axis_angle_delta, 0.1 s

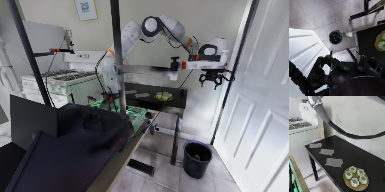R 336 -638 171, 2 1 -100, 28 96 2, 84. Camera -618 -512 446, 85 37 -38, 40 -92 0

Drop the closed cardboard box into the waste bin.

position: -0.8 0.8 0.2; rotation: -0.51 0.83 0.23 1.3; gripper: 8.4
